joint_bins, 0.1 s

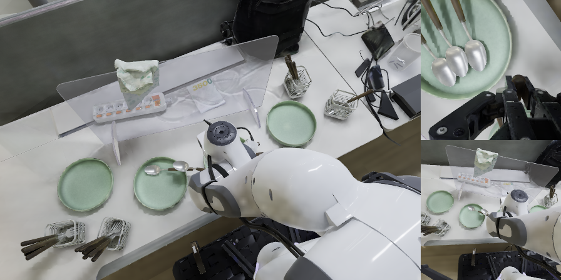R joints -5 -7 12 -165 5 158 -45, 348 36 137, -1 -1 -100, -73 68 0, 15. Camera 138 173 1039, 34 -17 -92, -45 -89 0

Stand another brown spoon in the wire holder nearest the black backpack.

124 126 125 130 121 122 123 0
